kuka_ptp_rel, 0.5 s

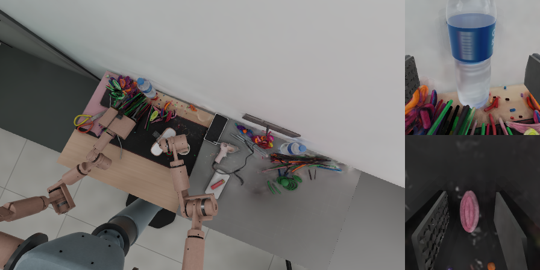R joints -35 101 52 -39 34 80 -39, 525 -27 5, 7 23 -97, 94 -34 -1, 34. L joints -95 -101 129 -90 54 36 -49, 651 150 134, 95 -20 -24, -21 -98 -1, 81. Camera 534 -262 1249, 7 3 -100, 33 -94 0

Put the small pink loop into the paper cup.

R: PTP_REL {A1 -0.01, A2 0.25, A3 0.08, A4 0.55, A5 -0.30, A6 -0.25, A7 0.42}
R: GRIP(9.2)
L: GRIP(81.8)
